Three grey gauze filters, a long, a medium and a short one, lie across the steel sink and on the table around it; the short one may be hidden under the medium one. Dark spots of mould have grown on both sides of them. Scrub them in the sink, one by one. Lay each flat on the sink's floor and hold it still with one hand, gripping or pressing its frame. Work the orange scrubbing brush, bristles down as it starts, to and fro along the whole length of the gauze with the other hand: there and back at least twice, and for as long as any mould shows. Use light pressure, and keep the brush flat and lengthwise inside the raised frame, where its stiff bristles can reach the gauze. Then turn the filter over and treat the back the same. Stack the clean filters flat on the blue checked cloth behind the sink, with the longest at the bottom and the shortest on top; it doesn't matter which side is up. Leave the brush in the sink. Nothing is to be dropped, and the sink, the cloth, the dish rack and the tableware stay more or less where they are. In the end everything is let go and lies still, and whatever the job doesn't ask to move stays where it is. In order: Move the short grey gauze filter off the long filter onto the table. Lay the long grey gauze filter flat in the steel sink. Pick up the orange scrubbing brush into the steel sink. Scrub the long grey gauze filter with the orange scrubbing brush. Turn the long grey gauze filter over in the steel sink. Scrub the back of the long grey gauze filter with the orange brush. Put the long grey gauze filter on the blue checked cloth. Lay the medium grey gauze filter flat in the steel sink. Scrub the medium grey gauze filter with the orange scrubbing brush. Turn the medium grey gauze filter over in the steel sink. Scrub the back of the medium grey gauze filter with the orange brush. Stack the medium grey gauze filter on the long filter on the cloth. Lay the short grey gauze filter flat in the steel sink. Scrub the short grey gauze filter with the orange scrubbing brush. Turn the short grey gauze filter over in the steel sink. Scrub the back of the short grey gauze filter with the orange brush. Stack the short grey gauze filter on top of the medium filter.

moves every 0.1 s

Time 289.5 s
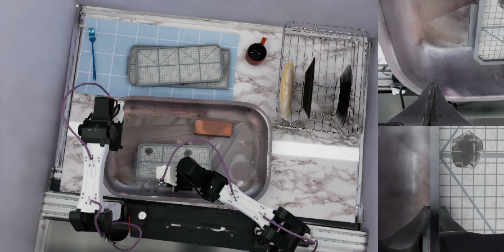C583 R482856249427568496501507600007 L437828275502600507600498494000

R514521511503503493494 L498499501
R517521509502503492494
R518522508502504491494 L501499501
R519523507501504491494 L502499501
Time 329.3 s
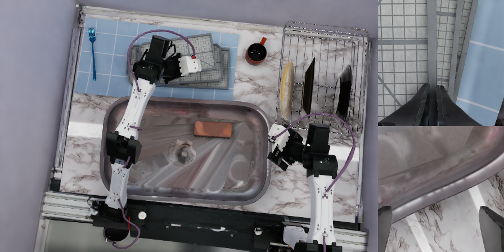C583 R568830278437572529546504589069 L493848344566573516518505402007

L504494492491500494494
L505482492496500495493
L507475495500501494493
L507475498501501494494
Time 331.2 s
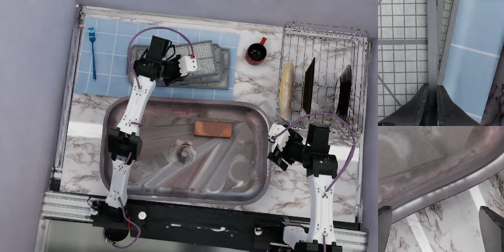C583 R568831278437572529546504589069 L494852341569572508517494402007

L502513508506500499493
L502515508505500499494
L502507506505500499493
L502499507506500499493
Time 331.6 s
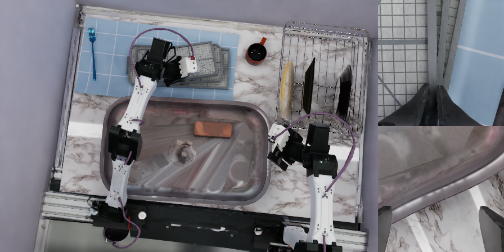C583 R568831278437572529546504589069 L494858342570571508517495402007

L501501503505499499493
L500503501504499499493
L499500500503499500493
L499501499
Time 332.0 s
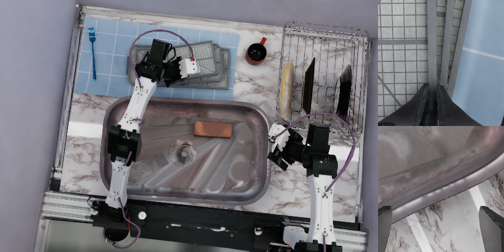C583 R568831278437572529546504589069 L494859343570570510517497402007

L499504499
L498506498
L498507497
L498507496
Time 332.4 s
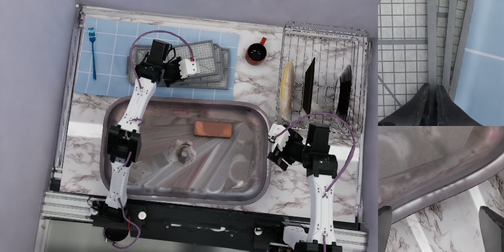C583 R568831278437572529546504589069 L494860343571570511517499402007

L498506496
L498506496
L498506496
L498506496
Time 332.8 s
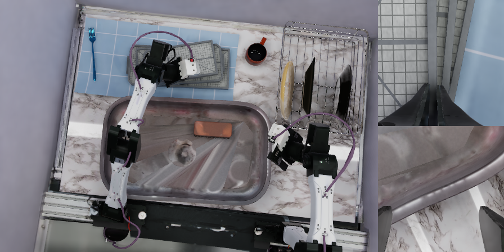C583 R568831278437572529546504589069 L494860343571570512517499402007

L498505496
L498505497
L498505497
L498504497
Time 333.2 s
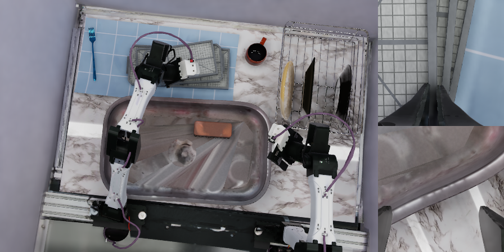C583 R568831278437572529546504589069 L494860343571569513517500402007

L498504497
L498504497
L498504497
L498504497
L498504497
L498504497
L498504497
L498504498
L498503498
L498503499
L498503499
L498503499
L499503499
L499503498
L499500499499500500523
L500497500499500500523
L500495500500501500521
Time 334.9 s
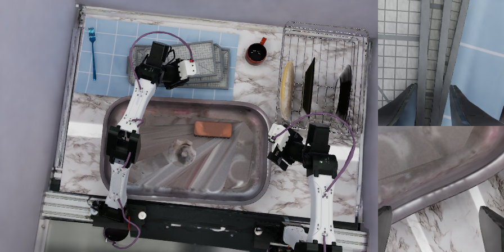C583 R568831278437572529546504589069 L493862341568572511520495402028

L504491504503502499500
L507485510506503496500
L507482510507503496500
L507476511507504496500
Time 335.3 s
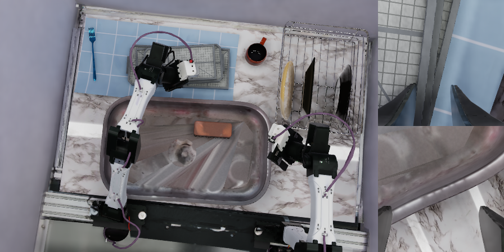C583 R568831278437572529546504589069 L491862339567574509522492403028

L509472512508504495500
L509458514513504496500
L511448515518505496500
L509443514520505496500
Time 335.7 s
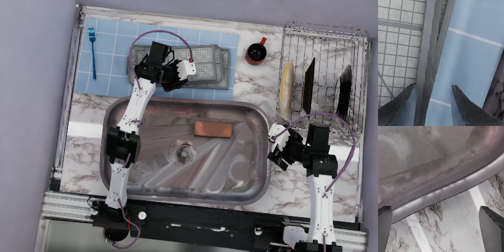C583 R568831278437572529546504589069 L490860338565576508523491403028

L509432514523504495500
L502428500522501493508
L494431484519497493508
L484437466514492492515
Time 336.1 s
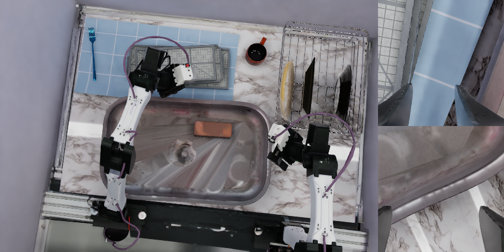C583 R568831278437572529546504589069 L486850330561578513528494404037

L479437463514488491510
L475438463514486491516
L472440463513484491510
L476446473513486492512
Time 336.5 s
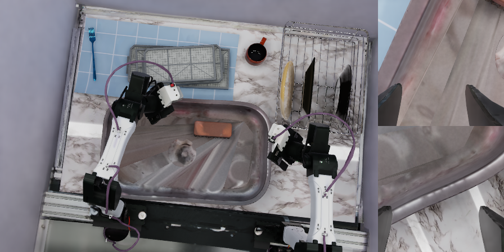C583 R568831278437572529546504589069 L475838308559578522544493410054

L481454479512488492506
L493465496512494493500
L500476506511499494500
L506482515511502495500
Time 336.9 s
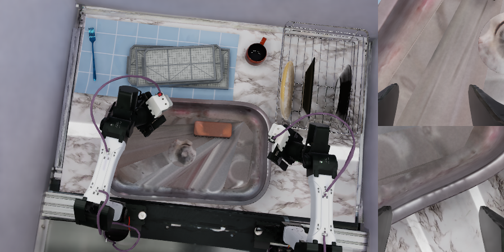C583 R568831278437572529546504589069 L470832301557576530553493416058

L507484516511504496500
L507483517511504496500
L508482517512504495500
L508482517512504495500
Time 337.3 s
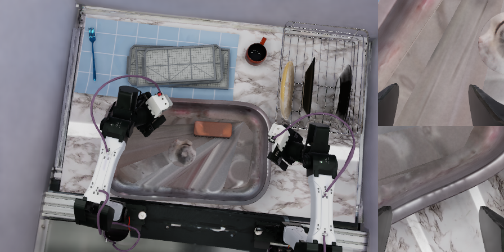C583 R568831278437572529546504589069 L470832301557576530554493416058

L508483516511504495500
L507484513510504496500
L506486510508504497500
L504489507505503498500
